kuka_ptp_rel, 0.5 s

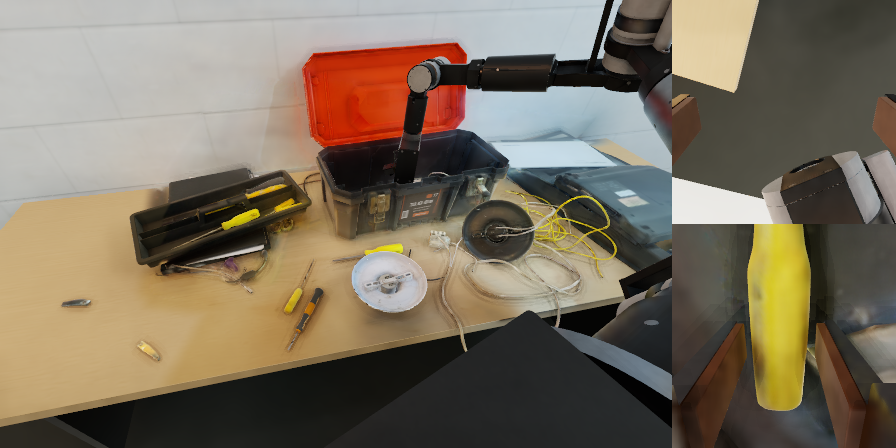R joints 16 52 -27 -69 113 81 -20, 611 -509 28, -7 6 -100, 71 -70 -9, 28. L joints -7 68 -55 -92 -105 148 9, 493 462 278, 0 1 -100, -100 0 0, 74. Torso joints 406. Base. Head -30 42. Camera 121 -30 539, 64 -37 -67, -50 -87 0

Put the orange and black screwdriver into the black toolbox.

R: PTP_REL {A1 7.40, A2 1.15, A3 2.08, A4 0.63, A5 2.27, A6 8.81, A7 -4.60}
R: GRIP(30.3)
